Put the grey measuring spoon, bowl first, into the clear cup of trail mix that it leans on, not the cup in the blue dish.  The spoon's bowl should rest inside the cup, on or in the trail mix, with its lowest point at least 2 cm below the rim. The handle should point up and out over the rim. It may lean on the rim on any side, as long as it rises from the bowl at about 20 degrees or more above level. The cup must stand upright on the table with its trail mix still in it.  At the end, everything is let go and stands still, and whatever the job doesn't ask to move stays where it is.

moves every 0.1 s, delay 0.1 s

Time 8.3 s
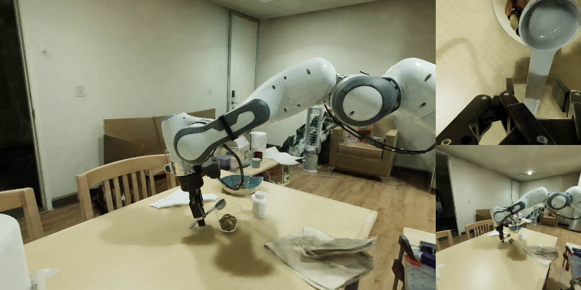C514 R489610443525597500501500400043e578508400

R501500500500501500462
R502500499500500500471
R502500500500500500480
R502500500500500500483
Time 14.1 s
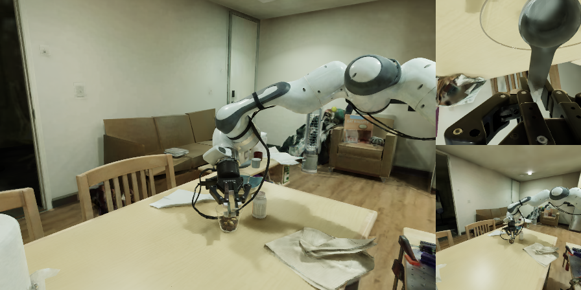C514 R512591420507553416600498507018e603501431

R495498513500498502490
R493498513
R492496511
R493495509
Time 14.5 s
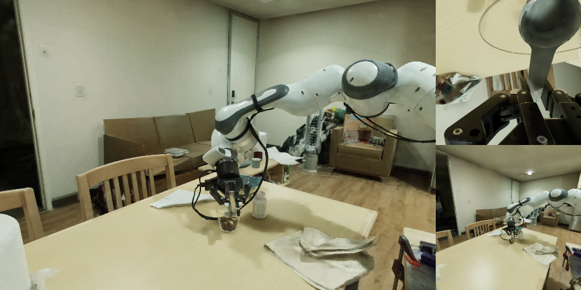C514 R512592422509552415600498510018e603504432

R495495506
R498496503
hold
hold
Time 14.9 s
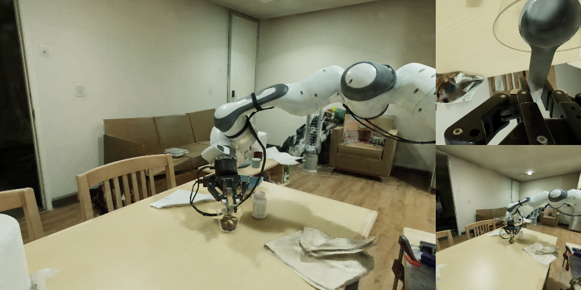C514 R511591424508553416600500509018e602505432

R502501499
R502501499
R502501499
R502500499
R502500499
R502500499
R502500499
R502500499
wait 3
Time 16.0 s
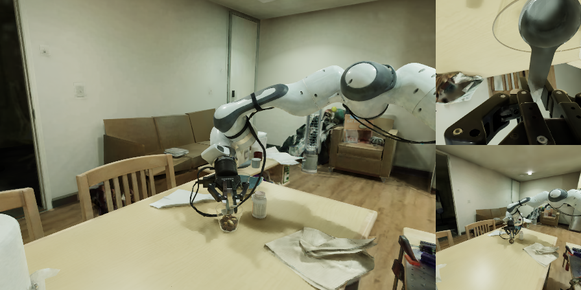C514 R511591423508553416600499510018e602505432

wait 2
R502502500
R503504499
R503507499
R502509499
R500509499499501501490
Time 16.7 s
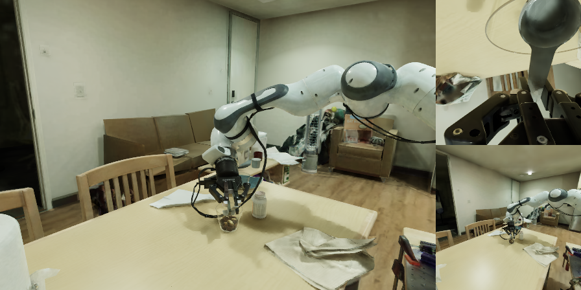C514 R512592423509553416600498510018e602505432

R499509500
R498509500
R497508500
R496508500
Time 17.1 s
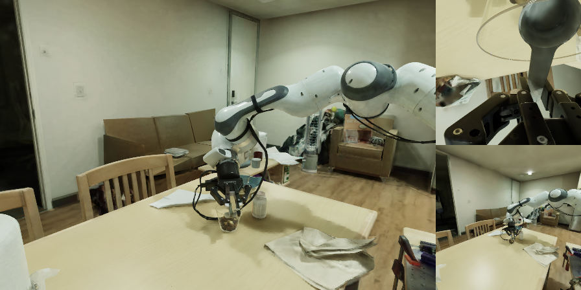C514 R513593423510553416600497510018e602505432

R496507500500500503490
R495506501500500503490
R495505501499500503490
R495505501499500503490
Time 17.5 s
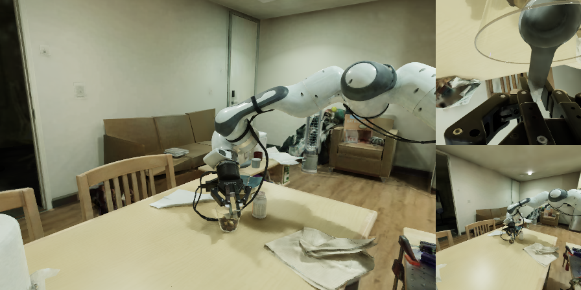C514 R513594422510553416600497509018e602505432

R495505501499500503490
R496505501
R496504500
R497503500
